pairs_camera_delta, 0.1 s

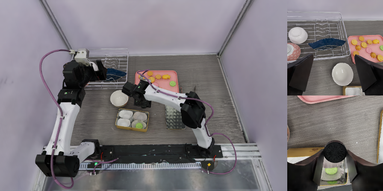R 1 53 954, 14 7 99, 98 11 -14, 45. L -240 -135 805, 17 -67 72, 98 3 -21, 90. Camera 944, -2 -50 -86

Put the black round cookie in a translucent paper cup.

R: position x=-12 y=+18 z=-26 rotation rx=+1.5 ry=-1.8 rz=+0.7 grip=-12 | L: position x=+0 y=+0 z=+0
